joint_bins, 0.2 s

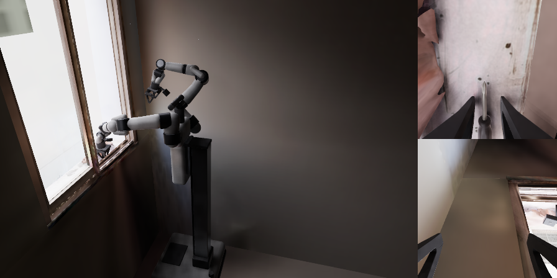R joints -45 141 8 -128 -2 -78 -34, 280 -252 342, 31 -5 -95, 1 100 -5, 89. L joints -88 18 -90 -68 33 32 -58, 512 64 16, 0 -10 -99, -100 -1 0, 27. Camera -604 1511 1017, 23 -86 -45, -97 -26 0

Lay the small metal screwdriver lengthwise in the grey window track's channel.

128 128 128 128 128 128 128 252 128 134 127 129 127 118 125 82
